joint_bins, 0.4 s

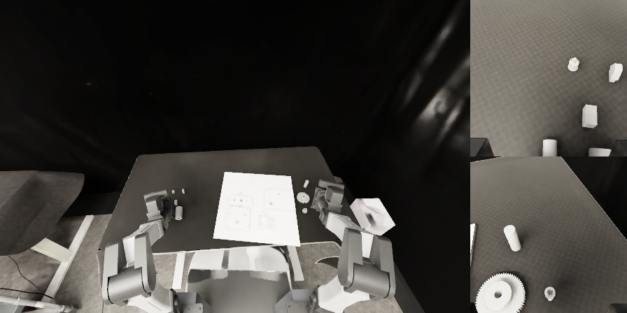R joints -17 94 46 13 0 0, 402 -375 52, 78 -24 -58, -30 -95 -1, 34. L joints 15 94 42 12 -1 0, 380 357 22, 73 21 -65, 27 -96 0, 33. Camera -58 20 865, 70 0 -72, -2 -100 -2

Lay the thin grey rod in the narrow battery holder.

127 128 128 129 127 128 118 128 128 128 129 128 128 113
